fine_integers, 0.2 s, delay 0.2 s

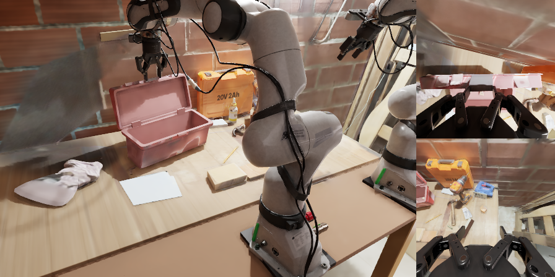R 353 -337 384, 48 1 -87, -1 -100 -1, 90. L 735 388 304, 15 2 -99, 18 -98 1, 62. Camera -408 725 633, 78 -41 -48, -47 -88 0
35313,-33692,38409,-30322,159,-7843,8960,73548,38788,30373,-31174,-2903,-2309,6229

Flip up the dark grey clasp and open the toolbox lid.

35314,-33693,38413,-30322,159,-7844,8960,73494,38742,30578,-31200,-2920,-2402,8001
